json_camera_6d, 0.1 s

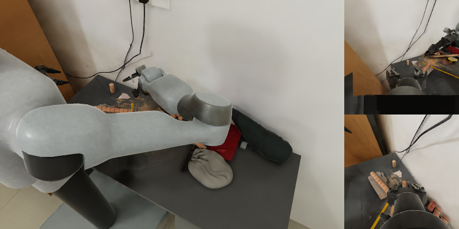R -178 -103 1113, -36 10 93, 80 -47 36, 23. L -500 -172 1014, 61 -5 79, 65 61 -46, 89. Camera 898, 0 -62 -79
{"right": {"position": [-0.178, -0.103, 1.113], "rotation": [-0.474, -0.876, -0.086, 0.805, -0.471, 0.361], "gripper": 0.023}, "left": {"position": [-0.500, -0.172, 1.014], "rotation": [0.461, -0.791, -0.401, 0.648, 0.609, -0.457], "gripper": 0.089}}

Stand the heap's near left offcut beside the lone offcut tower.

{"right": {"position": [-0.250, -0.109, 1.128], "rotation": [-0.487, -0.868, -0.096, 0.789, -0.484, 0.379], "gripper": 0.017}, "left": {"position": [-0.500, -0.172, 1.014], "rotation": [0.461, -0.791, -0.401, 0.648, 0.609, -0.457], "gripper": 0.089}}
